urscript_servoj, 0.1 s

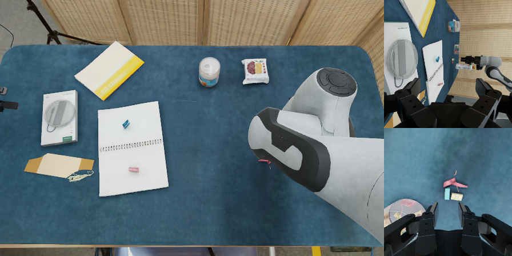R joints 18 11 -16 -138 8 148 108, 500 -239 98, 0 2 -100, -38 93 2, 32. L joints 39 65 16 -55 -64 58 2, 551 536 158, 7 -96 -26, 2 -26 97, 85. Camera 234 -14 824, 37 3 -93, 7 -100 -1
servoj([0.3077, 0.1876, -0.2823, -2.4013, 0.1359, 2.5800, 1.8855]) # right
rq_move(160) # right
servoj([0.6811, 1.1385, 0.2807, -0.9538, -1.1198, 1.0148, 0.0423]) # left
rq_move(0) # left

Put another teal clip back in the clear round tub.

servoj([0.3185, 0.2701, -0.2810, -2.4009, 0.1593, 2.6502, 1.9395]) # right
rq_move(158) # right
rq_move(1) # left
